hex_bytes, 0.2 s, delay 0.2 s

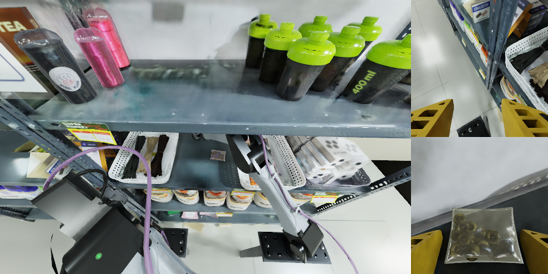R 18 591 574, 32 59 74, 92 0 -39, 83. L -293 386 107, -69 64 34, 49 6 87, 48. Camera 603, -1 75 66, 100 1 0

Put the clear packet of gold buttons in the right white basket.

8008008007F97F47FA3228008008008008008007B5
